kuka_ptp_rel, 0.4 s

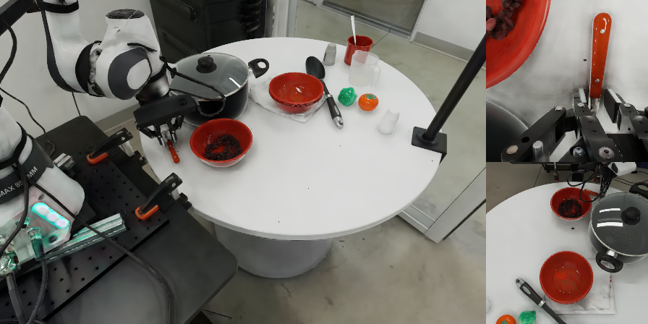R joints 20 36 -5 -158 -8 195 -45, 317 98 16, 0 0 -100, -94 34 0, 26. Camera 60 -468 576, 46 47 -75, 69 -72 -3

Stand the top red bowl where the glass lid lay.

PTP_REL {A1 -2.38, A2 -14.39, A3 0.82, A4 -5.25, A5 -1.15, A6 -9.20, A7 -0.85}
GRIP(26.2)
